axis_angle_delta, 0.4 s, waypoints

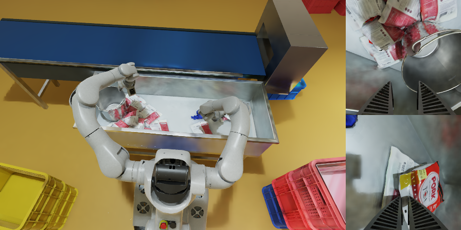R 607 -361 51, 45 -55 -71, 45 -55 70, 11. L 628 390 264, 34 38 -86, -57 81 14, 48. Camera -193 -10 1285, 53 3 -85, 8 -100 1

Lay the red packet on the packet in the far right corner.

right position: 0.0 0.1 0.1; rotation: 0.57 -0.10 0.82 0.9; gripper: 2.6
left position: -0.1 0.0 0.0; rotation: -0.82 0.57 0.09 1.0; gripper: 5.0
